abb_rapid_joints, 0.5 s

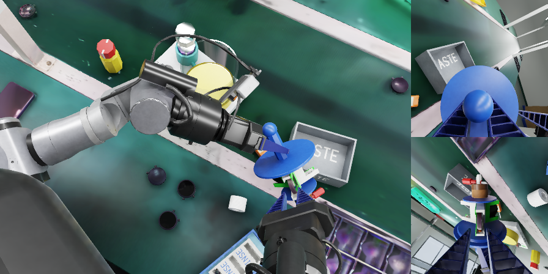R joints -18 -38 28 -134 -23 73 71, 390 -81 164, 59 30 -75, -79 40 -46, 28. L joints -13 15 -12 -101 58 46 72, 447 -2 140, 60 -71 -38, -12 -54 83, 22. Camera 188 -68 869, 21 24 -95, 75 -66 0
T_ROB_R: MoveAbsJ [-18.0,-37.7,28.1,-133.7,-23.3,73.4,71.2], vmax, fine, tool0;
T_ROB_R: g_MoveTo 27.7;
T_ROB_L: MoveAbsJ [-13.2,15.5,-12.4,-101.2,57.8,45.8,71.8], vmax, fine, tool0;
T_ROB_L: g_MoveTo 21.9;

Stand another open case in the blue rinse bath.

T_ROB_R: MoveAbsJ [-20.1,-34.0,30.8,-125.7,-20.7,69.7,70.3], vmax, fine, tool0;
T_ROB_R: g_MoveTo 0.0;
T_ROB_L: g_MoveTo 0.0;
